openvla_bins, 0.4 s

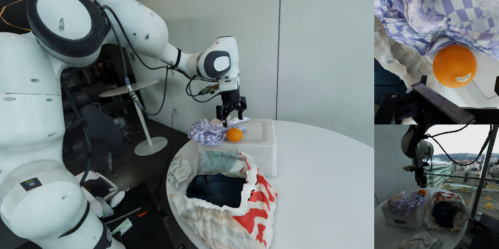R 208 -5 687, 20 89 40, 86 -36 36, 88. Camera 557, -20 -90 -40

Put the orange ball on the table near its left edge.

130 137 132 128 128 128 255
